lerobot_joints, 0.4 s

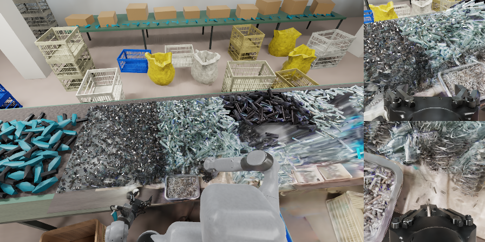R joints 33 75 -110 81 147 -34 27, 470 -83 -8, 0 0 -100, 40 -91 0, 4. L joints 118 -70 -70 -137 -27 30 30, 309 328 192, 80 -21 -56, -26 -96 -2, 88. Camera -48 77 1264, 67 3 -74, 4 -100 -1
{"right_j1.pos": 32.9, "right_j2.pos": 75.4, "right_j3.pos": -110.2, "right_j4.pos": 80.8, "right_j5.pos": 147.3, "right_j6.pos": -34.4, "right_j7.pos": 26.8, "right_grip.pos": 5, "left_j1.pos": 118.3, "left_j2.pos": -70.1, "left_j3.pos": -70.5, "left_j4.pos": -136.8, "left_j5.pos": -27.1, "left_j6.pos": 30.3, "left_j7.pos": 29.6, "left_grip.pos": 100}

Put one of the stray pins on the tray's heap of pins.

{"right_j1.pos": 39.3, "right_j2.pos": 73.6, "right_j3.pos": -109.4, "right_j4.pos": 85.9, "right_j5.pos": 150.9, "right_j6.pos": -36.6, "right_j7.pos": 29.3, "right_grip.pos": 0, "left_j1.pos": 118.3, "left_j2.pos": -70.1, "left_j3.pos": -70.5, "left_j4.pos": -136.8, "left_j5.pos": -27.1, "left_j6.pos": 30.3, "left_j7.pos": 29.6, "left_grip.pos": 100}
